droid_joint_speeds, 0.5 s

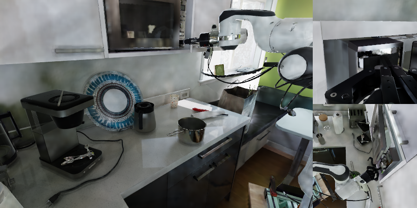R joints -45 11 -2 -78 84 132 -86, 635 -467 559, 100 1 -9, -1 100 1, 0. Camera 323 539 561, 40 -84 -36, -90 -43 0

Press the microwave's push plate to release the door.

[-0.03, -0.13, -0.02, -0.17, 0.06, -0.10, -0.09, 0.54]
